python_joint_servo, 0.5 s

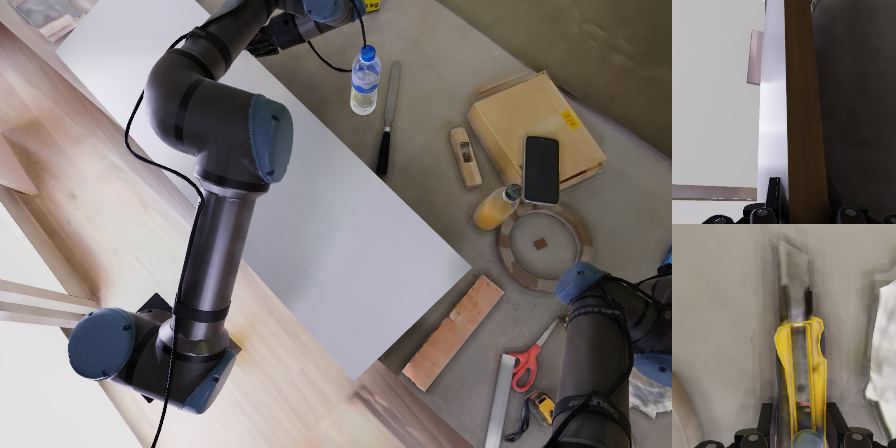R joints -84 -129 -86 -56 91 29, 692 -365 18, -1 0 -100, -41 -91 0, 37. L joints -68 -149 -49 -123 145 -72, 600 639 102, -70 61 -37, 45 -3 -89, 29. Camera 244 -3 981, 22 19 -96, 67 -75 0
right.servo_j([-1.474, -2.246, -1.508, -0.976, 1.595, 0.510])
right.gripper.move(0.037)
left.servo_j([-1.184, -2.600, -0.854, -2.145, 2.531, -1.253])
left.gripper.move(0.029)

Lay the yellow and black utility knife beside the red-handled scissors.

right.servo_j([-1.479, -2.070, -1.659, -1.010, 1.585, 0.072])
right.gripper.move(0.000)
left.gripper.move(0.000)
